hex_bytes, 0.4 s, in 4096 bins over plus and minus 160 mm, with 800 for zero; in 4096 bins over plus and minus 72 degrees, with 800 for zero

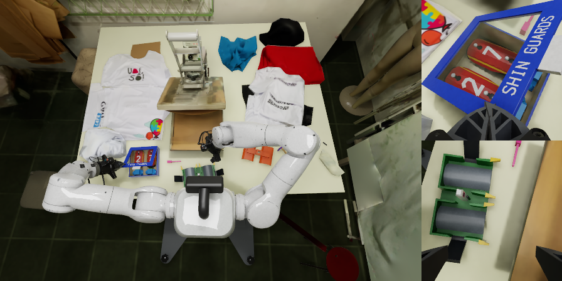R -14 1088 295, -29 95 -7, -28 -1 96, 77. L -519 1176 250, 47 82 33, 56 1 -83, 0. Camera 1343, -1 95 32, 100 1 0

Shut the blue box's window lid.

80080080080080080022473B88589C800800800FFF
